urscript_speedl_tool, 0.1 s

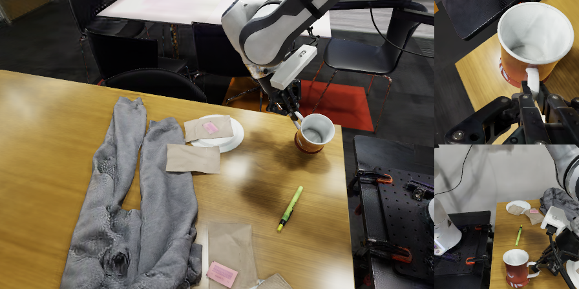R 225 484 590, 57 81 -15, -66 35 -66, 13. Camera 605, 0 72 70, 100 0 0

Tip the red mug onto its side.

speedl(in_tool([0.031, -0.018, -0.006, 0.00, -0.19, 0.66]), a=5)
rq_move(255)
